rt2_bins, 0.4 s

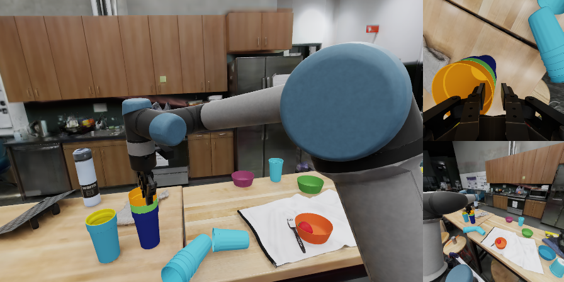R 489 483 201, 9 4 -99, -94 -34 -10, 24. Camera -152 428 540, 93 -24 -27, -26 -96 -6

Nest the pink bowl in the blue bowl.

0 146 94 162 127 126 114 185
